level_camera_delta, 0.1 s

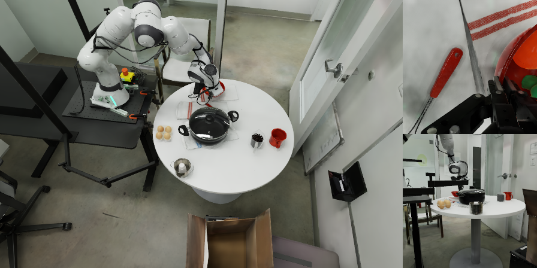R 79 1102 1096, 5 93 37, 18 -37 91, 3. Camera 1171, 1 82 57, 100 -1 0

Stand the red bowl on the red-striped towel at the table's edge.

R501510502501498499497
